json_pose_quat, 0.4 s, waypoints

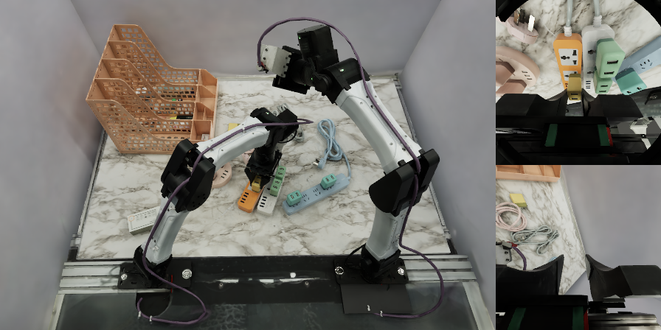R 471 -94 317, 73 36 -59, 68 -26 69, 46. L 258 7 78, -1 1 -100, -44 -90 0, 27. Camera -180 46 948, 50 -1 -87, -2 -100 0
{"right": {"position": [0.471, -0.094, 0.317], "rotation": [0.124, 0.663, 0.594, 0.438], "gripper": 0.046}, "left": {"position": [0.258, 0.007, 0.078], "rotation": [0.002, -0.974, 0.226, 0.007], "gripper": 0.027}}

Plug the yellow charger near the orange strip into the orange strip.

{"right": {"position": [0.471, -0.093, 0.318], "rotation": [0.123, 0.662, 0.594, 0.441]}, "left": {"position": [0.258, 0.007, 0.062], "rotation": [0.004, -0.973, 0.231, 0.009], "gripper": 0.000}}
